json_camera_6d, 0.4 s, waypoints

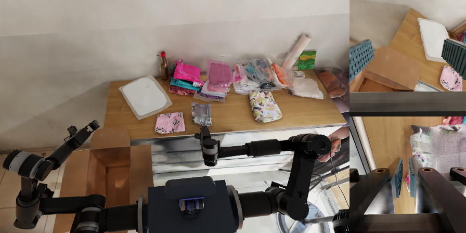R 165 68 1136, 3 -35 94, 1 -94 -35, 9. L -397 49 880, -5 -31 95, 83 -54 -13, 84. Camera 1345, -2 -54 -84
{"right": {"position": [0.165, 0.068, 1.136], "rotation": [-0.999, -0.017, 0.031, 0.005, -0.936, -0.352], "gripper": 0.009}, "left": {"position": [-0.397, 0.049, 0.880], "rotation": [-0.553, -0.781, -0.289, 0.831, -0.541, -0.131], "gripper": 0.084}}

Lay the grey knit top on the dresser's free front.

{"right": {"position": [0.164, 0.073, 1.135], "rotation": [-1.000, -0.012, 0.029, 0.001, -0.938, -0.347], "gripper": 0.000}, "left": {"position": [-0.397, 0.049, 0.880], "rotation": [-0.555, -0.780, -0.288, 0.830, -0.542, -0.132], "gripper": 0.084}}
